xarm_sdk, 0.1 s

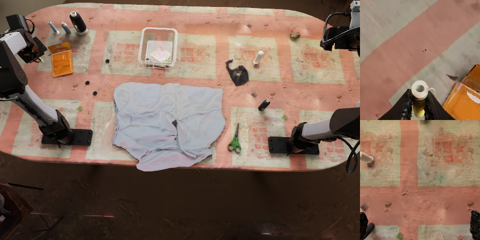R 275 -514 306, 47 -1 -88, -1 -100 1, 94. L 355 657 65, 33 38 -87, 74 -67 -1, 14. Camera -266 -6 962, 35 1 -94, 4 -100 0
right.set_servo_cartesian([275.4, -513.6, 305.7, 179.5, -28.1, -0.4])
right.set_gripper_position(850)
left.set_servo_cartesian([355.1, 656.9, 65.1, -179.2, -29.9, 47.3])
left.set_gripper_position(126)

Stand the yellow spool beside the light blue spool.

right.set_servo_cartesian([275.2, -513.5, 305.7, 179.5, -28.1, -0.3])
left.set_servo_cartesian([387.0, 664.8, 92.9, -180.0, -42.9, 38.2])
left.set_gripper_position(88)
